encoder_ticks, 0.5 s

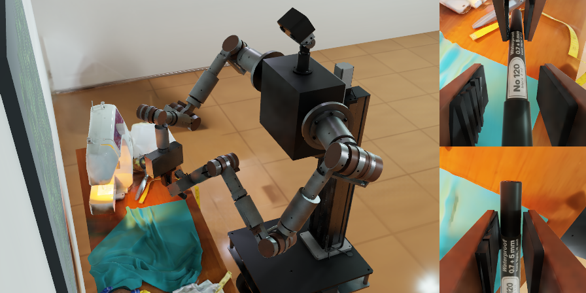R joints -41 98 73 -76 13 123 104, 578 -79 104, -1 3 -100, -92 -38 0, 14. L joints -115 -92 142 -111 -18 80 -7, 555 -12 120, 27 -66 -70, -93 -37 0, 33. Torso joints 503. Base. Camera 934 1397 1297, -30 -77 -56, -93 36 0
1578,3167,2878,1185,2192,3446,3236,14,734,1001,3663,780,1847,2959,1969,33,503,0,0,2048

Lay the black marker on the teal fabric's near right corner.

1578,3167,2878,1185,2192,3446,3236,0,736,996,3665,796,1852,2947,1972,33,503,0,0,2048
